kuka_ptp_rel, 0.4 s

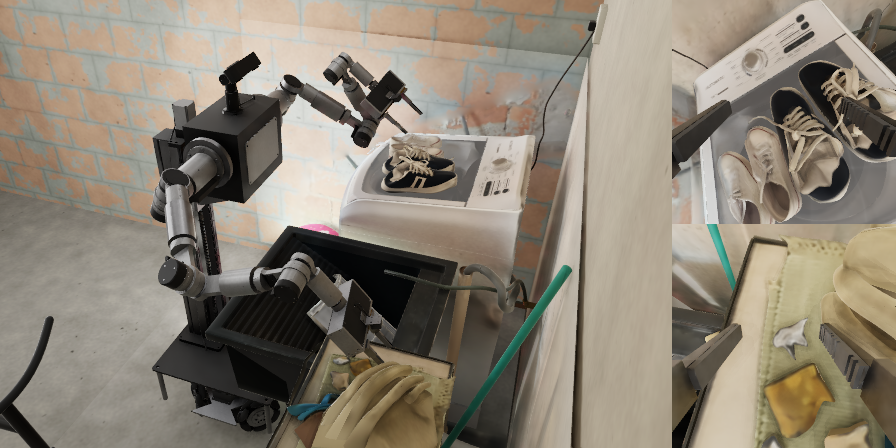R joints -26 38 59 -64 66 78 -13, 653 -543 210, 60 12 -79, 19 -98 0, 64. L joints -149 -81 118 -140 -17 142 -12, 473 378 367, 79 1 -62, -28 -88 -37, 92. Camera 870 -1474 1223, -28 78 -56, 94 34 0

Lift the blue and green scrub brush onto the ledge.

R: PTP_REL {A1 9.64, A2 4.88, A3 -11.41, A4 -6.30, A5 -2.83, A6 9.12, A7 11.69}
R: GRIP(64.2)
